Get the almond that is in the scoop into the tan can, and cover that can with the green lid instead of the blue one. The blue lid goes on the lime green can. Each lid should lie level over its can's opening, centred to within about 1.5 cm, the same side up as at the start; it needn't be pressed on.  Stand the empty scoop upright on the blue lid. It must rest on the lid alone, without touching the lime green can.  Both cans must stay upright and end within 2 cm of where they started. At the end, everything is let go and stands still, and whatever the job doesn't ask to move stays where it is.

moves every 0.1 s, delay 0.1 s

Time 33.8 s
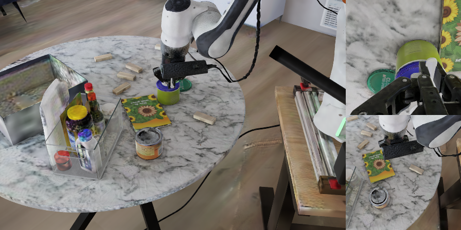C539 R499685522494596527403500477013e591547492

hold
hold
hold
hold
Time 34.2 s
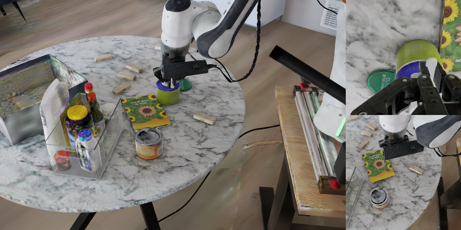C539 R499685522493596527403500476013e591547492

hold
R501499500500500500521
R501499500500500500521
R501499500500500500520
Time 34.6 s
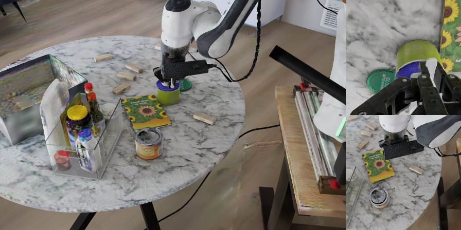C539 R499685522493596527403500476027e591547492

R501499500500500500512
R501500500
hold
R501493499
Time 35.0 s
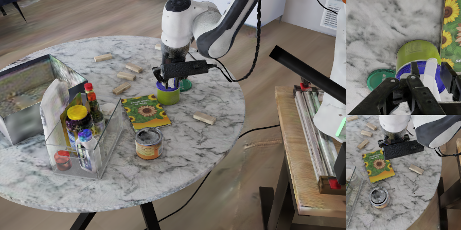C539 R499685522493596527403500475034e592547492

R501486497
R502478498499494499500
R504472498499488498500
R509474504498483496540
R514477509497480494540
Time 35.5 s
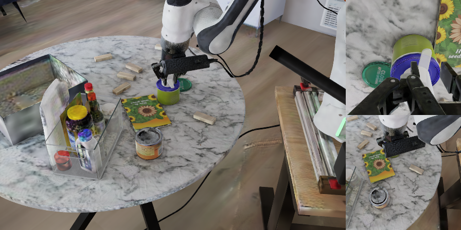C539 R498679522490596527406500465037e595545492

R518483516496478493540
R519488520496476493540
R519493523496476493533
R518496525496475494525
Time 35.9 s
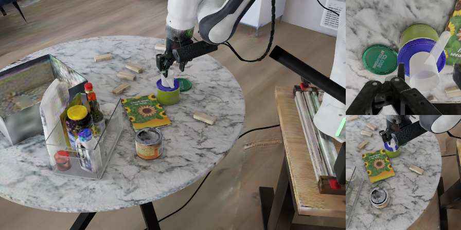C539 R502675530490597522418505443072e600543494

R516499526496475495516
R515501527495475496507
R514503528495475496500
R514504529496475496500
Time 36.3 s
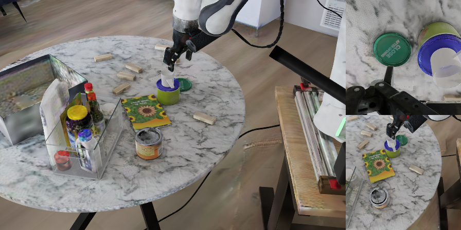C539 R508675540491598517436507423088e602542496

R512506528496475496500
R510509527496475496500
R508514524495474496500
R506518522495474496500
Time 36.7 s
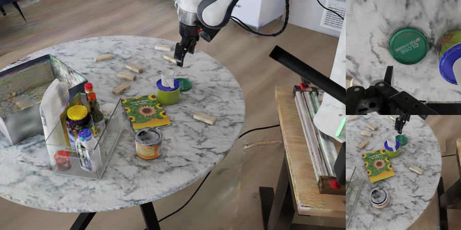C539 R513676549492599512459508409088e603542499

R503522520495475495500
R500524520495475495500
R497527518495475495500
R495530516495475495500
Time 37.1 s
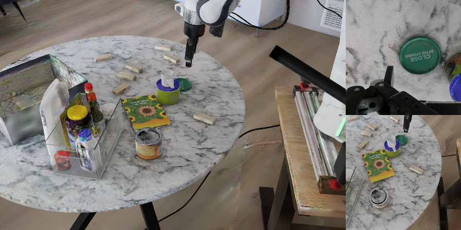C539 R518681556494599508486507401088e600544503

R494532512494476495500
R493532509494478496500
R491527506494483496500
R490524503495487497500
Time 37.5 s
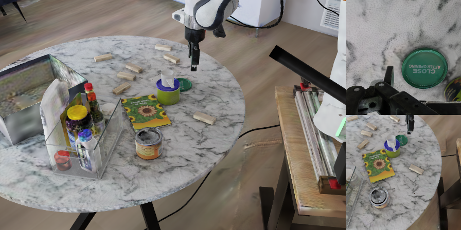C539 R519689560497600505510505401088e596548508

R489520501495489498500
R490517500496491498500
R490515500496492498500
R491512500496495499500
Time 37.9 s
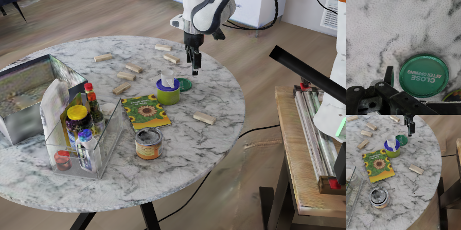C539 R519694560499600503522503403088e593550511

R491512501496496499500
R492512501496496499500
R491513500497495498500
R491512500497496499500
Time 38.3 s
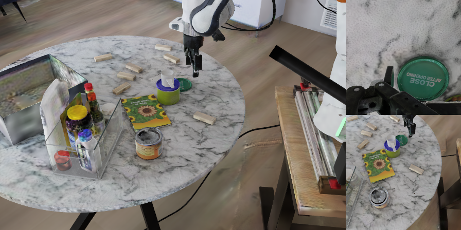C539 R519696560499600502527502404088e592552512

R491509500497498499500
R491507500
R492505501
R492504500
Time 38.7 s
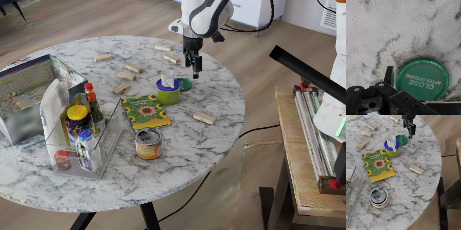C539 R519697560500600502529502404088e591553513

R492504500
R493504500
R495504500
R498502500
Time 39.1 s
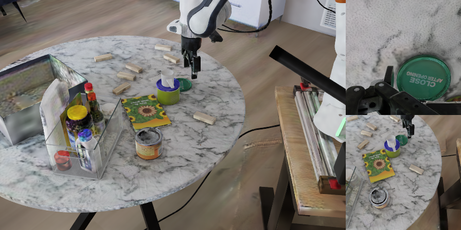C539 R517698560500600500529500404088e590553514

hold
hold
R501499499
R501499499
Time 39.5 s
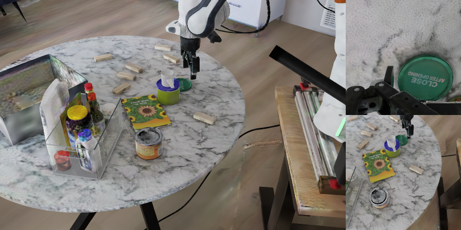C539 R517699561500600500528500404088e589554515

R501499499
R501499499
R501499499
R501499499
R501499499
R501499499
R501499499
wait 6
R501505498
R502511498
R502521498
R501529499
R498528500
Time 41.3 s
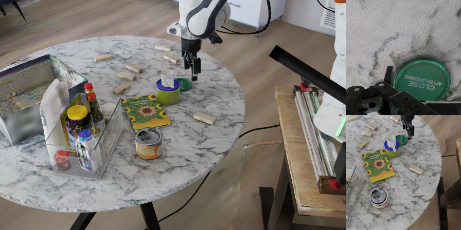C539 R518701559501600499529498404088e589555516

R493528500
R489525501
R487520502
R484515502
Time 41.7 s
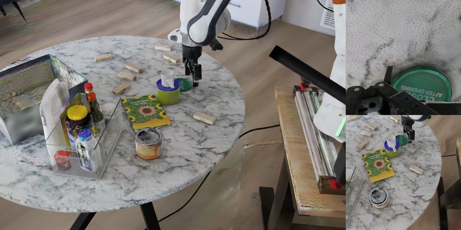C539 R519707558502600498529498404088e586557517

R481512503
R480510503
R482509504
R483509504
